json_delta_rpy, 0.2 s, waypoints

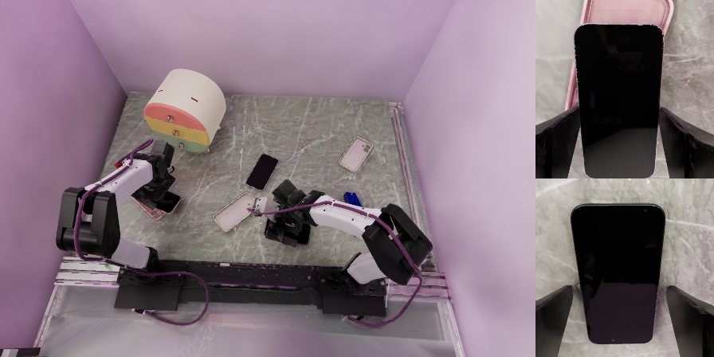R 160 -104 22, 6 37 -93, 99 -17 0, 89. L 246 333 49, 13 48 -87, 92 -38 -7, 72. Camera -162 -49 974, 47 1 -88, 4 -100 1

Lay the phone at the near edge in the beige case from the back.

{"right": {"grip": 1.00}, "left": {"position": {"x": 1.8, "y": 27.2, "z": -0.3}, "rotation": {"roll": 0.0, "pitch": -4.1, "yaw": -16.2}, "grip": 0.64}}
